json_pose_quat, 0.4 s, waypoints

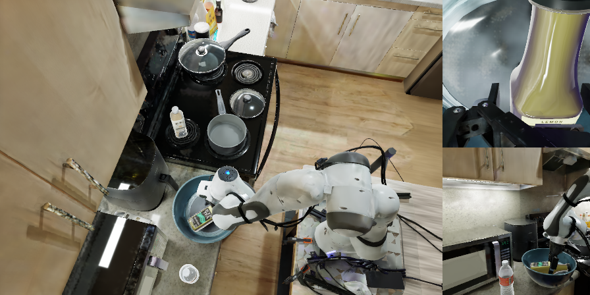R 535 8 23, 16 18 -97, -66 75 3, 85. Camera 425 314 1290, 9 -44 -89, -98 -19 -1
{"arm": {"position": [0.535, 0.008, 0.023], "rotation": [0.108, -0.350, 0.929, 0.058], "gripper": 0.085}}

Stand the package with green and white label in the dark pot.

{"arm": {"position": [0.537, 0.007, 0.021], "rotation": [0.107, -0.351, 0.929, 0.053], "gripper": 0.024}}
